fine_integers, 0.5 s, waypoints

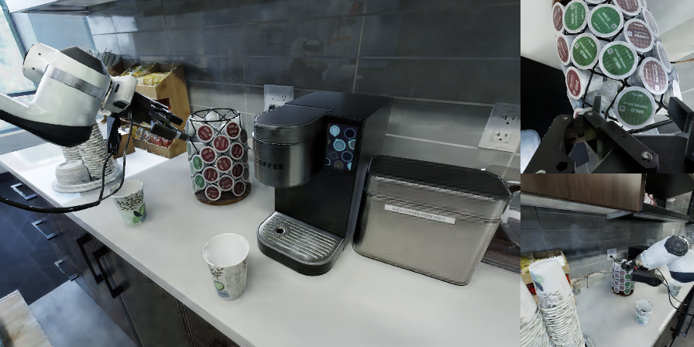R 601 53 241, 77 -24 -59, 47 84 27, 78. Camera 172 -549 463, 70 54 -47, 60 -80 -3
60141,5345,24107,7039,20847,230,7828

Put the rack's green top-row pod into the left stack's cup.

60469,4940,24123,6992,20764,161,7871
